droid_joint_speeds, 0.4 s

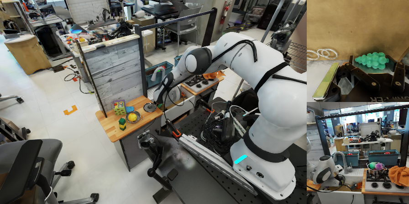R joints -8 84 5 -77 8 177 -21, 674 -44 -95, 27 5 -96, -9 100 3, 81. Camera -15 472 781, 60 -40 -70, -56 -83 -1

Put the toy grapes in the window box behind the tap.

[0.02, -0.03, -0.02, -0.03, 0.00, 0.01, 0.03, 0.62]
